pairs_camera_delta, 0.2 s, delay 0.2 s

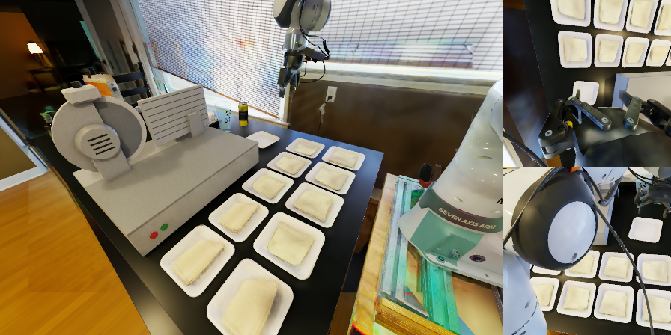R 150 -300 781, -9 89 45, -60 31 -74, 88. Camera 473, -4 -80 -59

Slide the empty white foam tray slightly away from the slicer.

position x=+0 y=-2 z=+1 rotation rx=-0.1 ry=+0.0 rz=-0.1
